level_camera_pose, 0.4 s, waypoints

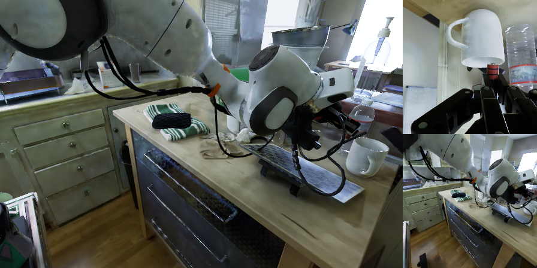R 404 238 495, 82 54 18, -20 -1 98, 14. Camera 389, 1 46 89, 100 -2 0
R601560374582554518480499598014

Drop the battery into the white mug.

R613559375585550519478500598000
